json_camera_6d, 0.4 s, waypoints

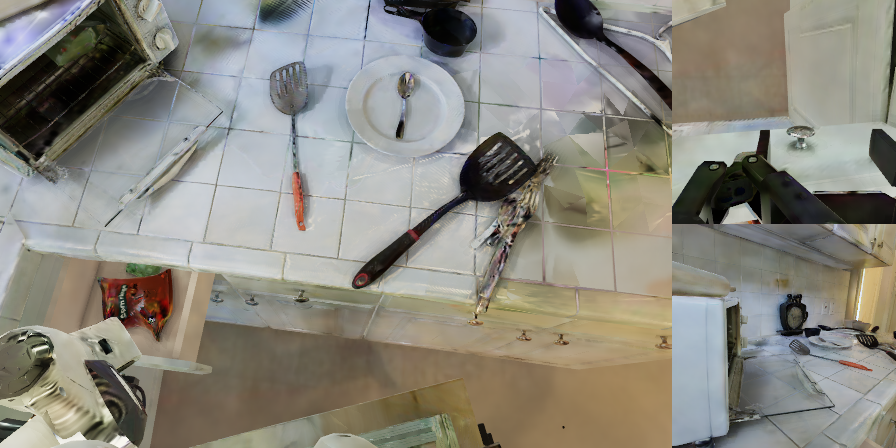R -383 258 772, -21 37 90, -97 -18 -15, 74. Camera 755, 0 -34 -94
{"arm": {"position": [-0.383, 0.258, 0.772], "rotation": [-0.104, 0.911, -0.399, -0.973, -0.177, -0.151], "gripper": 0.074}}

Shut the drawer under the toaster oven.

{"arm": {"position": [-0.376, 0.264, 0.831], "rotation": [-0.129, 0.958, -0.255, -0.989, -0.143, -0.038], "gripper": 0.074}}
